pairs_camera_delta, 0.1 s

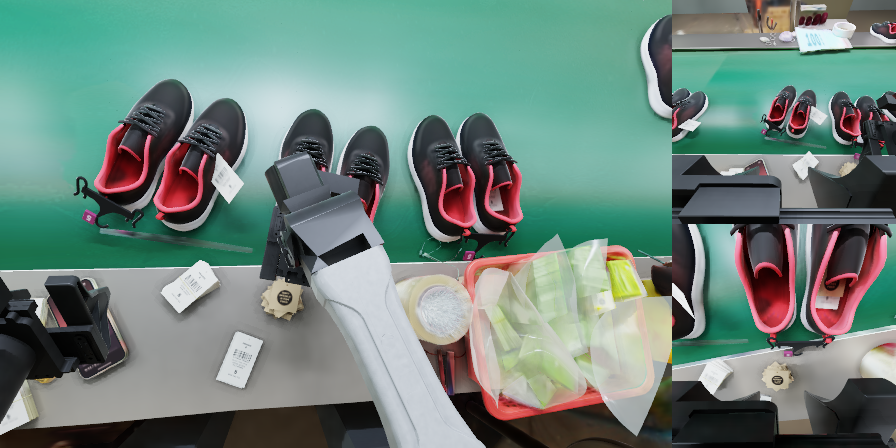R -58 88 554, -19 16 97, 97 19 16, 66. L -284 79 373, -14 -62 77, 98 0 18, 74. Camera 661, 16 -19 -97

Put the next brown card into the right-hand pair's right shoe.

R: position x=-20 y=+8 z=+4 rotation rx=-2.9 ry=-1.5 rz=-0.2 grip=-1 | L: position x=+0 y=+0 z=+0 rotation rx=-0.1 ry=+0.0 rz=+0.1 grip=+1
